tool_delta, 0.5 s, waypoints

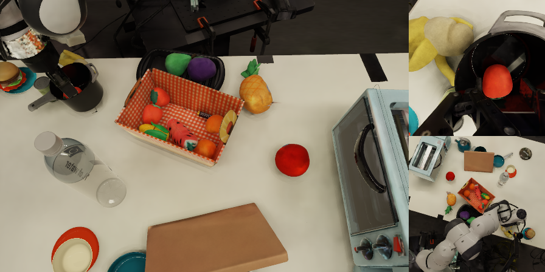R -369 573 429, 5 100 2, 67 -2 -74, 55. Camera 631, -1 89 45, 100 2 0

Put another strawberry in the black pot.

R525515395505498495501
